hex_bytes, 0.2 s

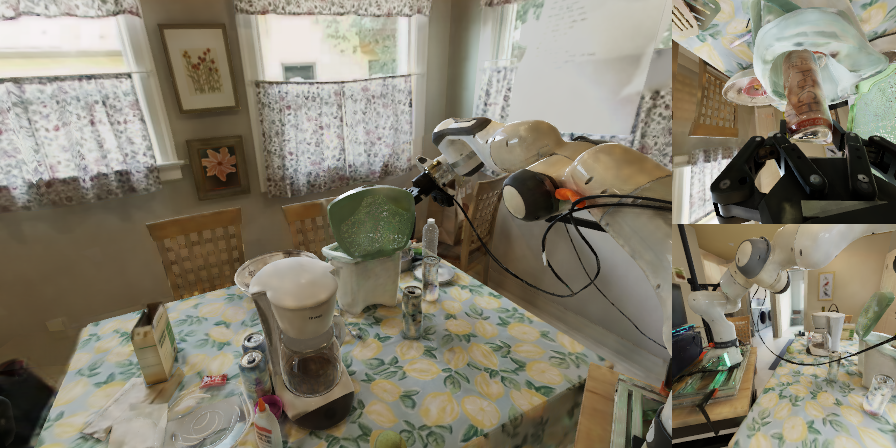R 165 388 1038, -81 56 -17, 11 -14 -98, 56. Camera 702, -2 38 93, 100 6 0

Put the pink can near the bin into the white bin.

88F7FC9147F28D67D1615
